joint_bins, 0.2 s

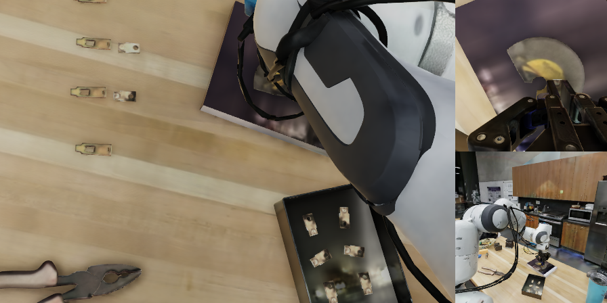R joints 14 15 -24 -116 8 130 115, 586 -97 35, 1 -1 -100, 77 -64 1, 11. Camera 297 206 695, 27 -27 -92, -7 -96 26

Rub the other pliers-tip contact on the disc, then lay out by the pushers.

133 130 120 129 132 126 194 0
